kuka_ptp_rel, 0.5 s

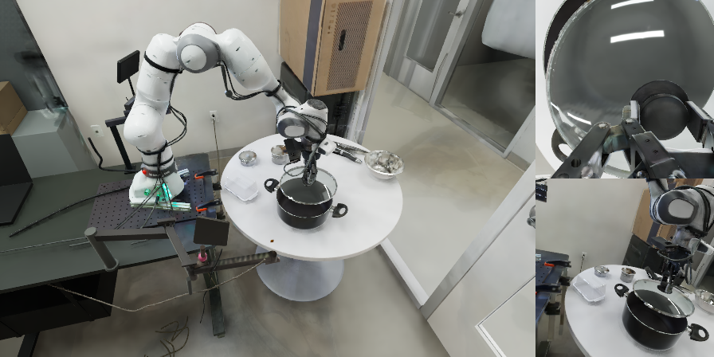R joints -8 28 -3 -117 3 146 -7, 591 -117 191, 1 0 -100, 10 100 1, 45. Camera 214 -983 1022, 17 72 -67, 97 -22 0

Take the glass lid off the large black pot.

PTP_REL {A1 5.37, A2 4.44, A3 0.75, A4 7.69, A5 -0.42, A6 -3.29, A7 6.55}
GRIP(5.6)
